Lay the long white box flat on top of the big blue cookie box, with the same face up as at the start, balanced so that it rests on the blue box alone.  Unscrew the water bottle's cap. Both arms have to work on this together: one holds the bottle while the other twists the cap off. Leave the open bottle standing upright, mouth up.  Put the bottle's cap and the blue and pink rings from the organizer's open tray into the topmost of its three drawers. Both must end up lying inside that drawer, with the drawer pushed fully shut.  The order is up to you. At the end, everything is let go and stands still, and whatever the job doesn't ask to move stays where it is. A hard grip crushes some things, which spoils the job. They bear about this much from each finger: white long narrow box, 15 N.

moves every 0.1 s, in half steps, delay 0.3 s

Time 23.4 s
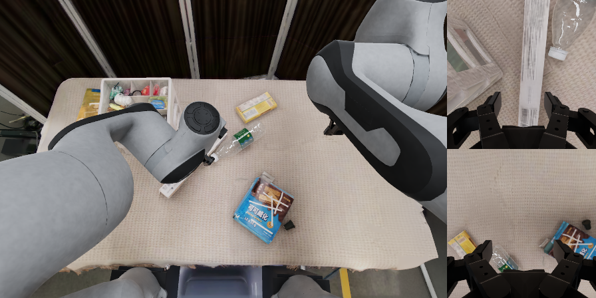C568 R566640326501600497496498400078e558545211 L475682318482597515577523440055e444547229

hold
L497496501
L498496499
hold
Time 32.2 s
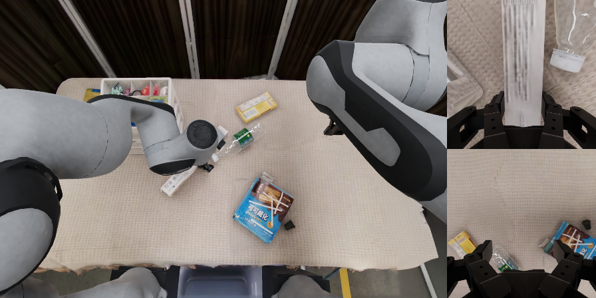C568 R566640326501600497496498400078e558545211 L475705320484598514574521437042e435556257

L481470497
L482470495
L482470495
L482472495
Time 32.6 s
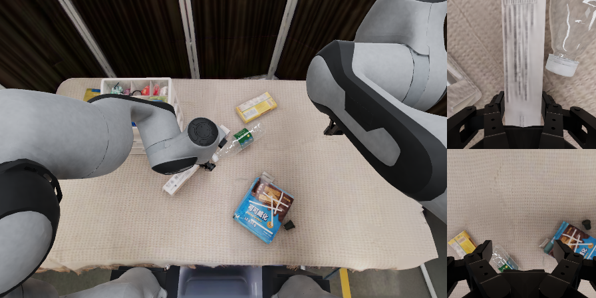C568 R566640326501600497496498400078e558545211 L476704320485598514574520436042e435556257

L480476494504502505500
L484482494
L491490496
L497496498
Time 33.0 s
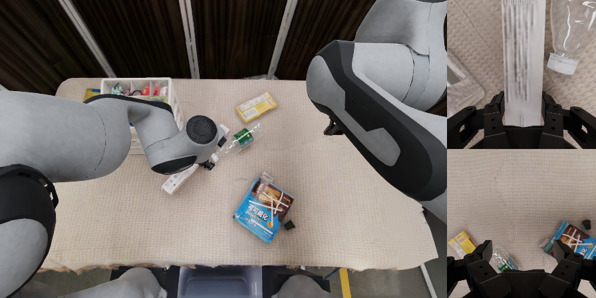C568 R566640326501600497496498400078e558545211 L475702320485598513574520436042e435555255

hold
L506504502
L508506503
L508506503
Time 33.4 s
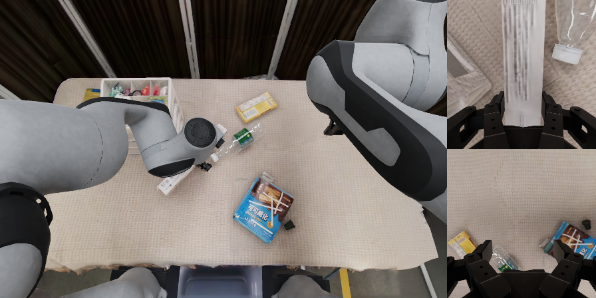C568 R566640326501600497496498400078e558545211 L473700319482597515573523436042e436553251

L508506503
L508506503
L508506503
L508506503
L508506503
L508506503
L505506503
L505504503
L502502504
L502502504
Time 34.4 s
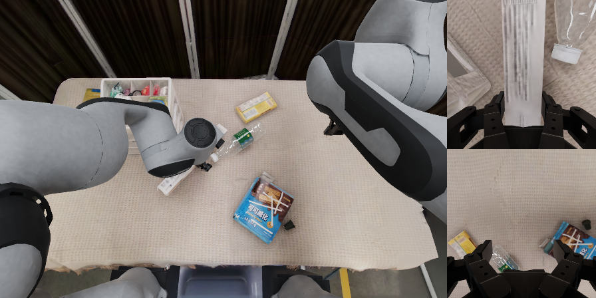C568 R566640326501600497496498400078e558545211 L473700319483597515573523436042e436553251

hold
hold
hold
L496498502
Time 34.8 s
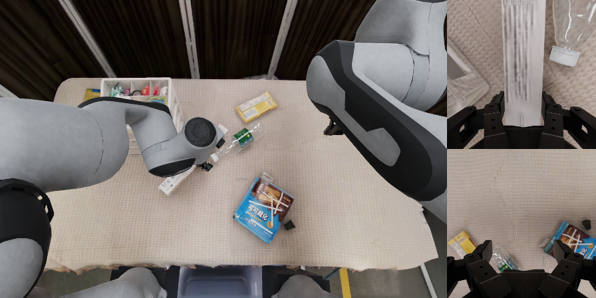C568 R566640326501600497496498400078e558545211 L474700319484598515573522436042e436553252

L496498502
L497480501
L499462497
L501430496
L499400494
L499386487506504506500
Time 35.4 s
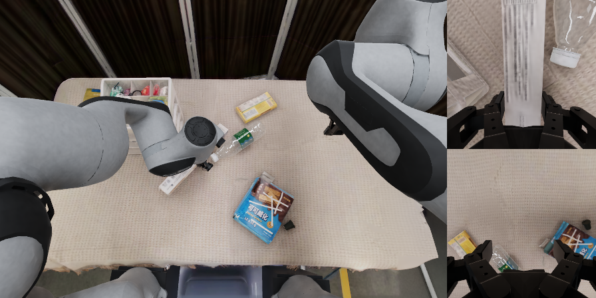C568 R566640326501600497496498400078e558545211 L474700319484598514574521436042e436553252

L495388475507506512500
L509414451508512513500
L523440434507518512500
L519464436505516511500
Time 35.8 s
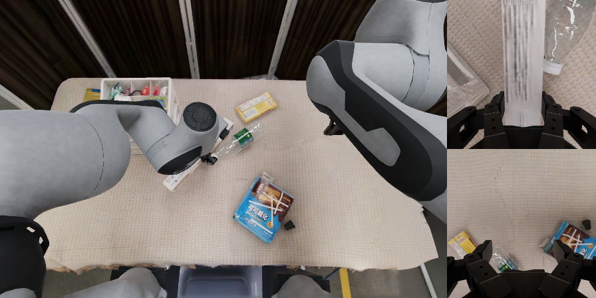C568 R566640326501600497496498400078e558545211 L480690321489599512575516435042e439550244

L527480431503516509500
L533488433503518509500
L532490437502518508500
L540490437502520508500
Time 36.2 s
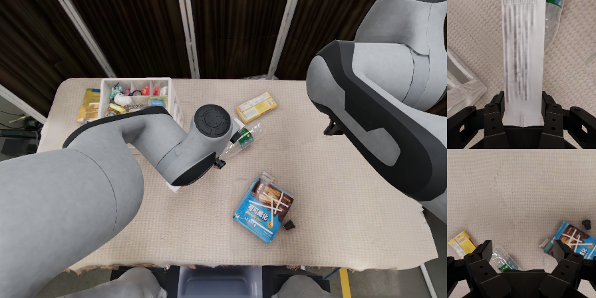C568 R566640326501600497496498400078e558545211 L487682315488598515569519430042e445547230

L541490436502522508500
L535488441504520508500
L538490439504522508500
L540490437504524508500
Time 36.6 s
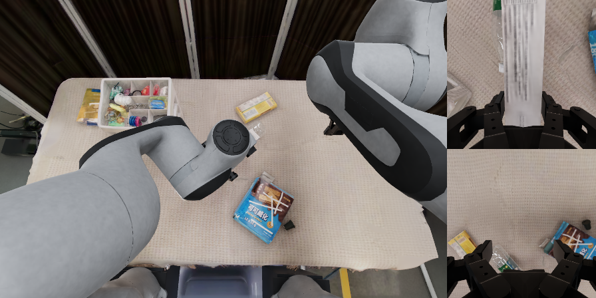C568 R566640326501600497496498400078e558545211 L496681307490598516562519424042e447547226

L533492443504524508500
L538494444504528508500
L542498444506530506500
L538498451506530506500
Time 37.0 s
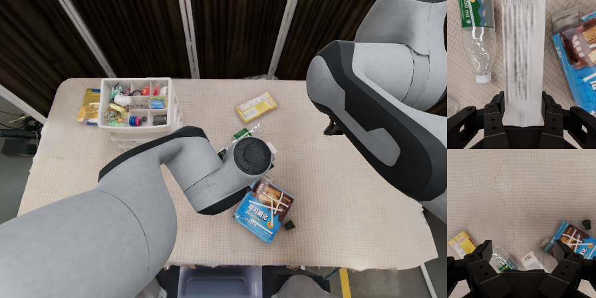C568 R566640326501600497496498400078e558545211 L507681299492598517552519417042e448547224

L545500451506534506500
L551502452507536504500
L551504460507536504500
L554512459503532502500
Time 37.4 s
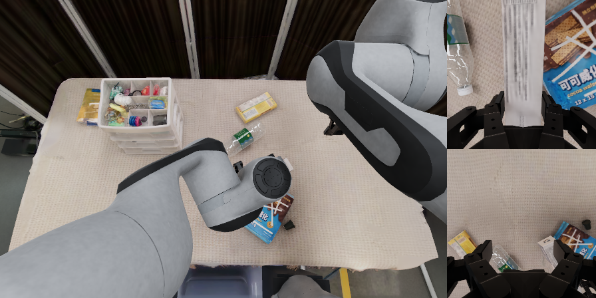C568 R566640326501600497496498400078e558545211 L516682290493598518540519410042e450547222

L550518461501528503500
L546522464499522502500
L540522469497516501500
L531524475497510501500
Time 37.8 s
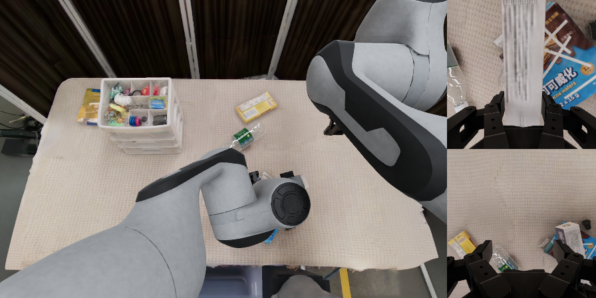C568 R566640326501600497496498400078e558545211 L524681283495597523523523405042e451547222

L522526481497506501500
L516524484
L512524486499502502500
L508520488
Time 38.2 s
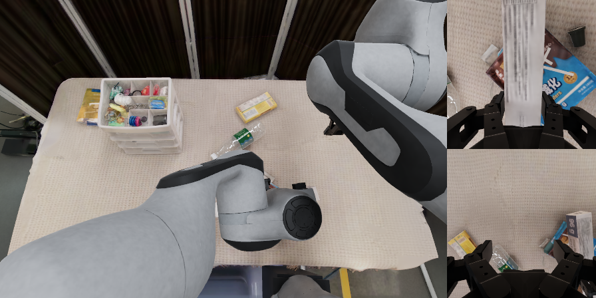C568 R566640326501600497496498400078e558545211 L530683279497597523514523404042e451548229

L507520490499502504500
L506518492
L503516495
L499512497
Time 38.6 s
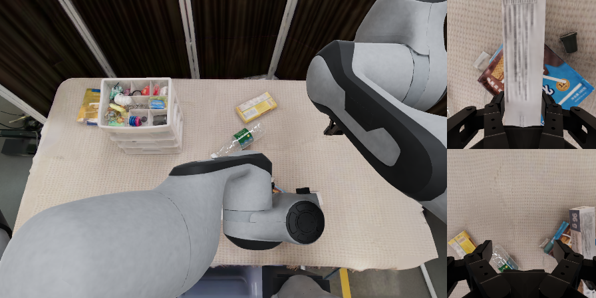C568 R566640326501600497496498400078e558545211 L533686277499598522513522403042e451549234

L496508499
L493506503
L492504504
L492504504
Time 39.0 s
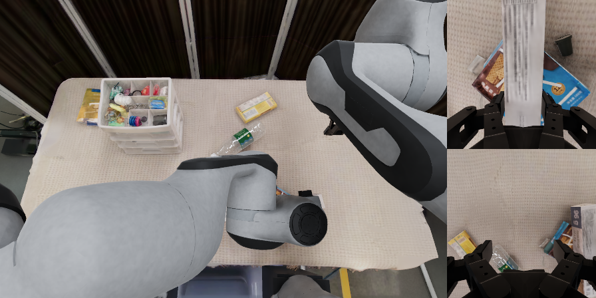C568 R566640326501600497496498400078e558545211 L535688276499598521512521403042e452550238

L493504503
L497504501
hold
hold
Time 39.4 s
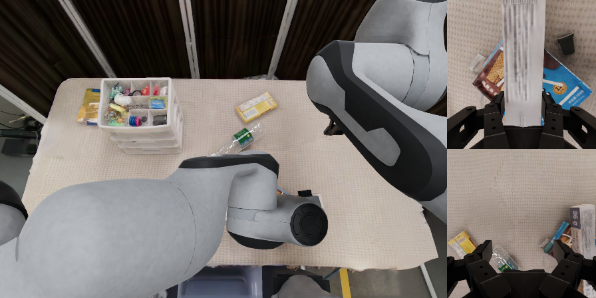C568 R566640326501600497496498400078e558545211 L534688276498598522512522403042e452550238

hold
hold
hold
hold
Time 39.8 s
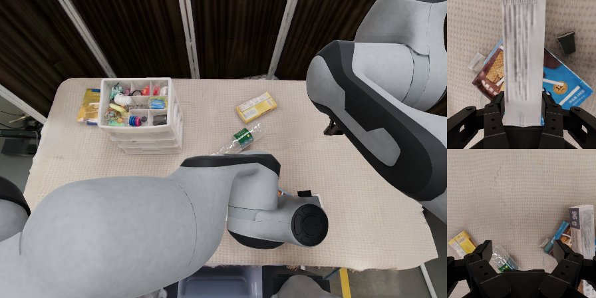C568 R566640326501600497496498400078e558545211 L534688276497598522512522403042e452550239

L500510500
L500518500
L499520497
L501522496
L502520497
L503520499
